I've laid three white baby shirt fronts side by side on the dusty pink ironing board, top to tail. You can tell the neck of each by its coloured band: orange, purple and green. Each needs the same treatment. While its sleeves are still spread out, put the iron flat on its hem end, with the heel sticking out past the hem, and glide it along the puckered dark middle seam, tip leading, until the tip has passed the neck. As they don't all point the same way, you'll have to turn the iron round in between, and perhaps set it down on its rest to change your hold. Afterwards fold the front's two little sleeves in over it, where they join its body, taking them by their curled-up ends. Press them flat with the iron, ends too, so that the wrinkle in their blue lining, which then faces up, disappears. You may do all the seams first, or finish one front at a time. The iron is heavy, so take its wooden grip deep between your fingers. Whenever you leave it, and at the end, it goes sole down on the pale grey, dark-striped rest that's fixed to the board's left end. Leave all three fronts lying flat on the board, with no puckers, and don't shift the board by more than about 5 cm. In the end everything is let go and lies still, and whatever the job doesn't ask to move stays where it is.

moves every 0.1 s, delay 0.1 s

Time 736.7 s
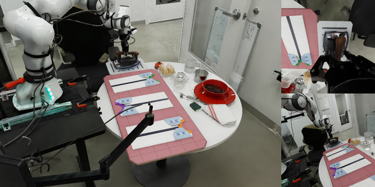C536 R471697639498600498469501595062e433571546

R507516511502499497500
R507514511502499497500
R507512511502499497500
R507510511502499497500
R507509510502499497500
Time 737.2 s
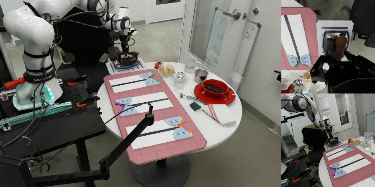C536 R471698640498600498469501595062e433573546

R507509510502499498500
R507508509
R506505507
R505502505
R503499503
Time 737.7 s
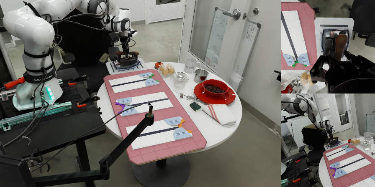C536 R473701642500600500469500595062e433576547

R501497501
R499497500
R498498499
R498499498
R498499498
R498499498
R498499498
R498499498
R498499498
R498499498
R498499498
R499499497
R499499497
R499499497
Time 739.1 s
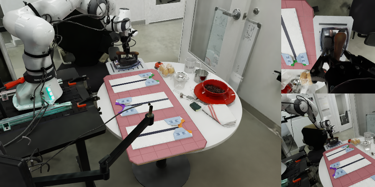C536 R473701643500600500469500595062e433577547

R499499497
R499499497
R500499498
R500498498
R500498499
R500498499
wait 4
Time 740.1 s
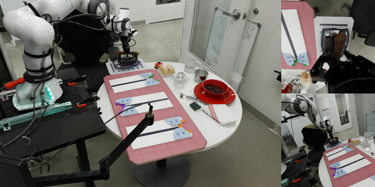C536 R473701642500600500468500595062e433576547

hold
R500500500500500500460
R500500501500500499460
R500500500500500499460
R500500501500500499460
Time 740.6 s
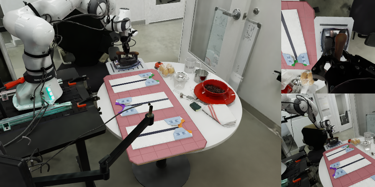C536 R473701642499600500468500595039e433576547

R500500501500500499461
R501500501500500499471
R500500502501500499473
R500500502501500499473
R500500502501500499473
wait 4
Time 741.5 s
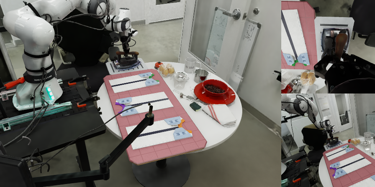C536 R473701642500600499468500595027e433576547

R500499502
R500498502
R500493502
R500487502
R500477502
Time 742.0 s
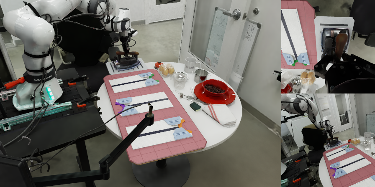C536 R473701642500600500468500595027e433575546

R500467501
R501456501
R502445502
R505445504
R508447507
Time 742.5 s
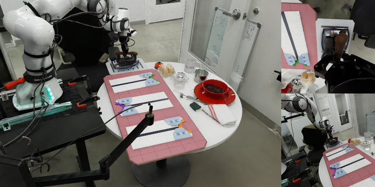C536 R471699640500600499466501594027e433573546

R509452507
R509458507500503501490
R508461506500503501490
R508463506500503501490
R508464506
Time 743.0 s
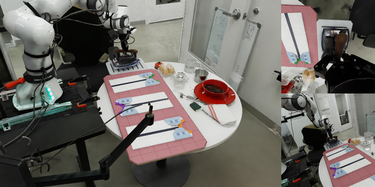C536 R472694641501600499467501594027e433569545

R505471506
R501483504
R498496502
R496507500
R496511499
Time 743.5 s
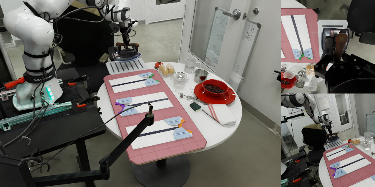C536 R473684642500600500469500595027e433564544

R499510500
R501507502
R503503504
R504499506
R504498506
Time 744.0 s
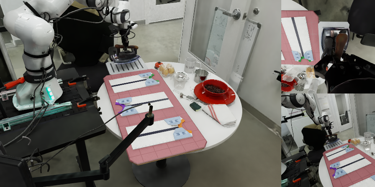C536 R472687641499600498469502595027e433565544

R504498506
R503499505
R502500504
R501502502
R500502501
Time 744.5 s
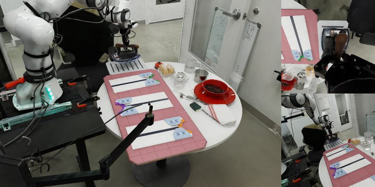C536 R473686642500600500469500595027e433565544

R500502500
hold
hold
hold
hold
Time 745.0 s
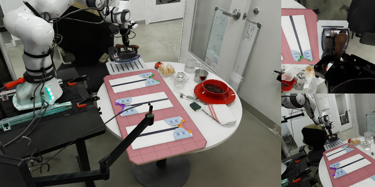C536 R473687642500600500469500595027e433565544

hold
R502496497
R504492493
R512489481500499500490
R521487469
R519487469
R521488460499499500490
R519489454
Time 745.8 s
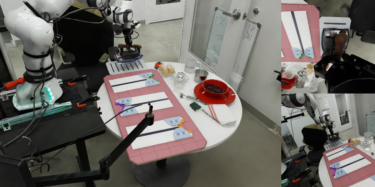C536 R480685638500600501468499595027e436563542

R517490452
R518491448498498500490
R519491446
R519491447
R520491446499498500490
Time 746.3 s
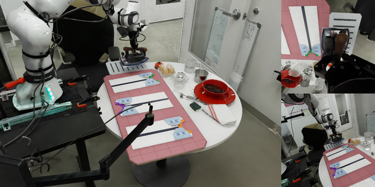C536 R490685624500600501467499594027e441558535

R520490447
R519490448
R518491448499498500490
R518492449
R517492450
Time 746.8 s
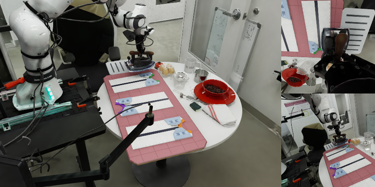C536 R502686609499600501466499594027e446554528

R516497451499498499490
R516500451
R512501457
R507509464499497499490
R503515472499497499490
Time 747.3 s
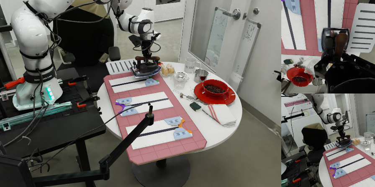C536 R511688595499600501465499594027e450553522

R498512482
R495517489
R494519493
R495516495
R497515495
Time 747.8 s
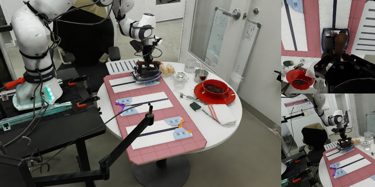C536 R511695592499600501464499593027e452556521

R499513495
R501508496
R501507496
R501508497
R501509497
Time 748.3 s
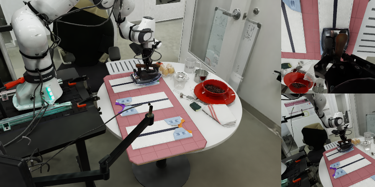C536 R510698591498600501464498593027e452558522

R500512496
R500514496
R500517496
R500517496
R499517496
R499517496
R499517496
R499517496
R499516496
R499516496
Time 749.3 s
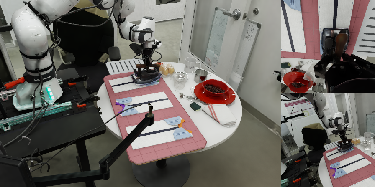C536 R510699592499600501462499593027e452558522

R499515495
R499515495
R499510495
R499506495
R499498495
R499489495
R499479495
R499468495
R496458487
R492449480
R484449465499502500490
R475453453
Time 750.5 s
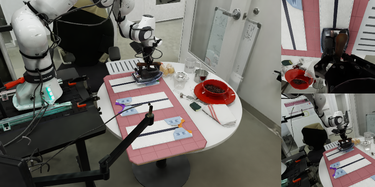C536 R512693591501600501462499593027e452554520

R471460449
R466467445
R464472444
R463474445499500501490
R464474444
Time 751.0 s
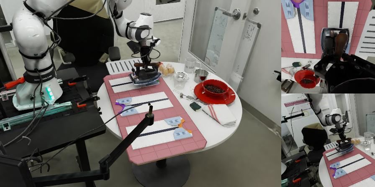C536 R506689575500600501465499594027e450543513

R465474443499500500490
R467473444
R467473443
R467473443
R467473444499500499490
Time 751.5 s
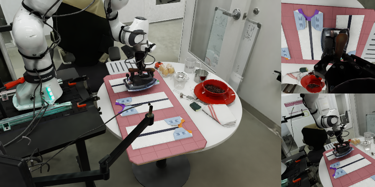C536 R498689559499600500466499594027e448536507

R467473444
R467473444
R468473445500500498490
R468474445
R468475445
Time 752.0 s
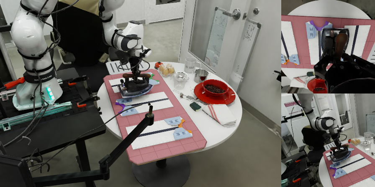C536 R491689542499600500467499594027e445530500

R468476446500500498490
R467480447
R467483448
R469485454500500499490
R473493462
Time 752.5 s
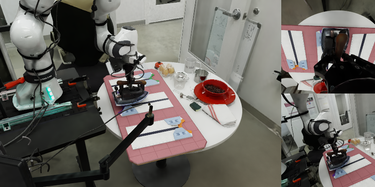C536 R484690524499600500467500595027e444527496

R477499470500501499490
R482497481
R486503491
R487505498
R489503502
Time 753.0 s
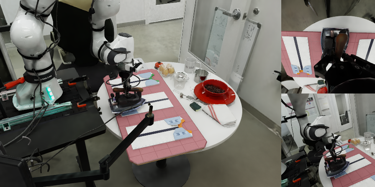C536 R480695516498600499468500595027e446529495

R491503502
R493501501
R494498500
R493500499
R493503499
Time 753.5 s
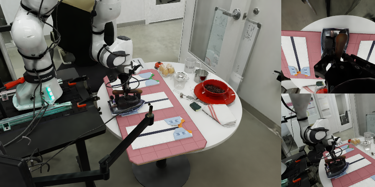C536 R480698517499600499467500594027e448532498

R492504499
R492507499
R491510499
R491512499
R490512499
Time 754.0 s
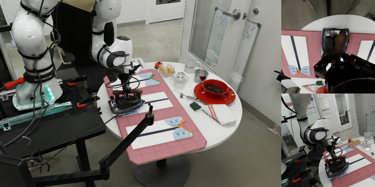C536 R480698517500600499466501594027e448532499

R490512499
R490512499
R490512499
R490512499
R490512499
R490512499
R490512499
R490507499
R490502499
R490495499
R490487499
R490476499
R490466499
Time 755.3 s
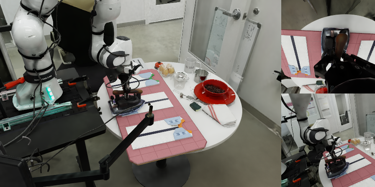C536 R480698517501600500466501594027e447531498

R498456494
R505448487
R517449477
R525453469
R524461468
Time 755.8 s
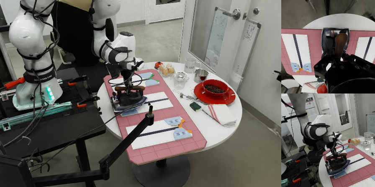C536 R486690515500600501468499595027e445527490

R526470468
R526476471
R526479474
R529482476
R532484477
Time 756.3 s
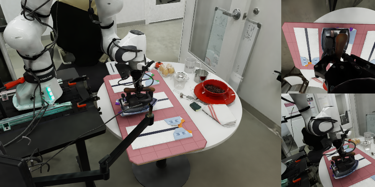C536 R501686502501600500468500595027e445526480

R532486478
R533487477
R534488477
R534488478
R535487478
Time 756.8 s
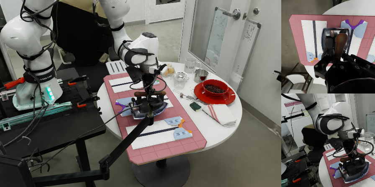C536 R514686494501600499468501595027e448530474

R536487479
R535486480501501501490
R536487480
R536487479
R535487480
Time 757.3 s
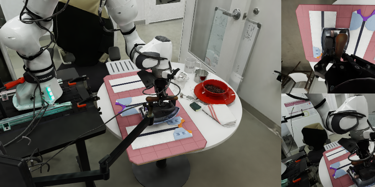C536 R529686484502600499469502595027e452535470

R537488479501501503490
R538489479502501503490
R537490481502501502490
R535497483502501502490
R532503485502500502490
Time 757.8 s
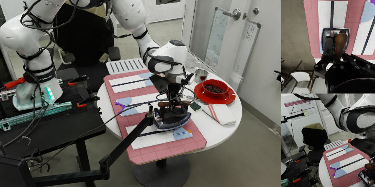C536 R543687474502600498469503595027e457543466

R522502491502500503490
R512507497502500503490
R504509501502501503490
R499503503502501503490
R498501503502500502490
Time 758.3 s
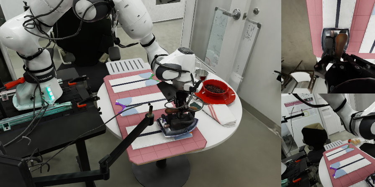C536 R549695471501600499469502595027e461551464

R498498503
R497497503
R496497502
R495497502
R495495502
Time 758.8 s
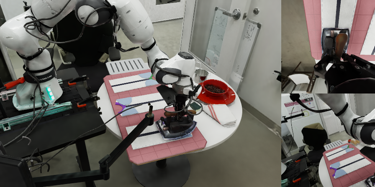C536 R548698472500600499469501595027e462554464

R494497502
R493499502
R491502502
R490505502
R490505502
R490505502
R490505502
R490505502
R490505502
R490505502
R490505502
R490505502
R490505502
R490500502
R490495502
R490487502
R490479503
R487469509
R484459516
R479455529
R475453540
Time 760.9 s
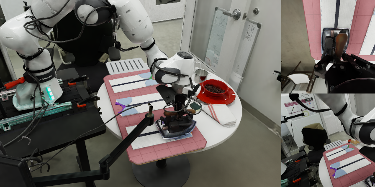C536 R547696474501600500468500595027e462552465

R474456543
R471462547
R470467547500503501490
R469471545500503501490
R469473545499503501490
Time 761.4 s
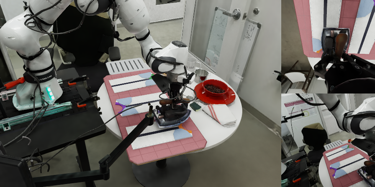C536 R541691491500600501466499594027e459546471

R470474544499503500490
R472473544499503500490
R473473543499503500490
R473473542499503500490
R473473541499503499490
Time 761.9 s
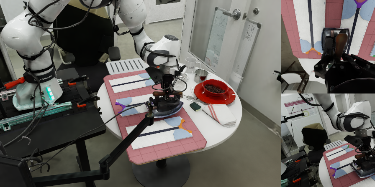C536 R534691508499600501466499594027e459543479

R473473541499503499490
R473473542499503499490
R473473541498503499490
R473473541498503499490
R474473541498503499490
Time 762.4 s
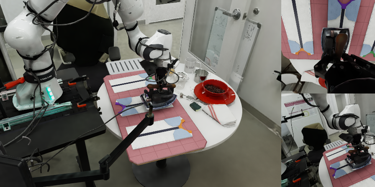C536 R526691526499600502467498594027e457542487

R475474540498502499490
R475474539498502499490
R475474539498502499490
R475475538498503499490
R476475539498503499490
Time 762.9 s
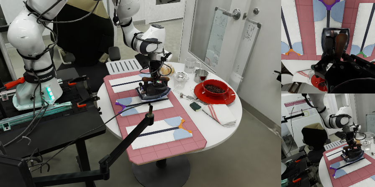C536 R519691543499600501467498594027e455541496

R476475540498502499490
R477475539498502499490
R478475540498502499490
R480475541498503499490
R482475541498503499490
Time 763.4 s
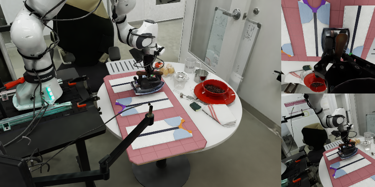C536 R510691559499600501467498594027e453541504

R482476542498503499490
R482478543498502499490
R482480543498502500490
R482481543497502500490
R482483544497503501490
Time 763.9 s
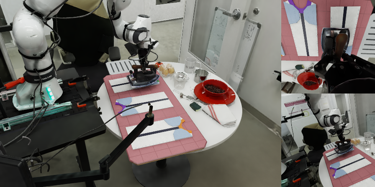C536 R503689575500600502466498594027e449542512

R482483544497503501490
R483483545498503501490
R483483545498503500490
R483483545498503500490
R483483545498503501490
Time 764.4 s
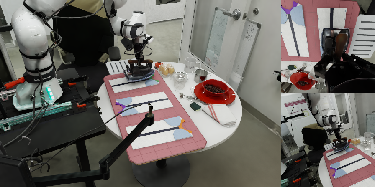C536 R496689592501600502466498594027e447545520

R482483546497503501490
R483483546498503501490
R483483546498503501490
R483483547498503501490
R483484546498504501490
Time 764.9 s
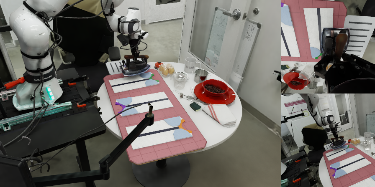C536 R489689609501600502465499594027e443550528

R483484547498504501490
R482484548498504501490
R482484548498503502490
R482484549498503502490
R482485549498504502490
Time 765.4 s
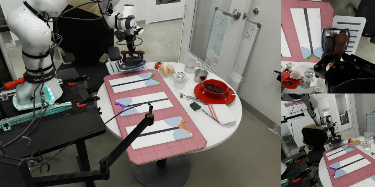C536 R482689625502600501465499594027e439557536

R483486549498504502490
R483491548499504502490
R483495547499504502490
R487496539499504503490
R492503526498504503490
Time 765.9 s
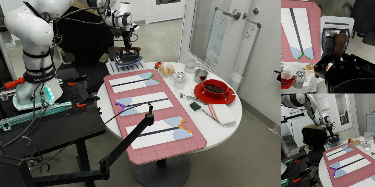C536 R476691641502600501464499593027e435567543

R498507515498504503490
R502503507498505503490
R503501503498505502490
R503498502498504502490
R501495500498504502490
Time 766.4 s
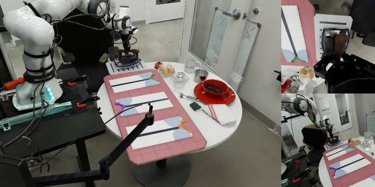C536 R475698644501600501465499594027e434576546

R499493499498503502490
R498492498498503501490
R498492497499503501490
R498493496499503501490
R497495495499503501490
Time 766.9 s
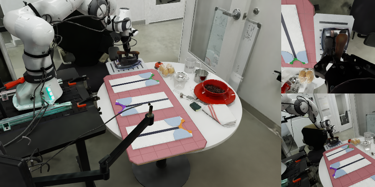C536 R474700644501600501466499594027e434577546

R496497494499503501490
R496497494499503501490
R496497494499503501490
R496497494499503501490
R496497494499503501490
R496497494499503501490
R496496493498502501490
R496496493
R497496494
R498496496
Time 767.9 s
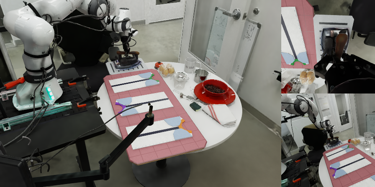C536 R474701643501600501468500595027e434577546

R499496497
R500496498
R501496499
R501496499
R501496499
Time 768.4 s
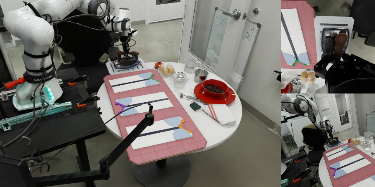C536 R473700642501600500468500595027e434575546

R501496499500500501535
R501496500500500501535
R501497501500499500535
R498505498499499501527
R492522494499499502517
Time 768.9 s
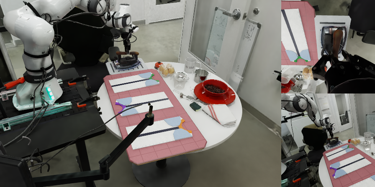C536 R476692644502600501469500595054e434573546

R491531493499499502508
R494528496
R499519502
R503509506
R506501508
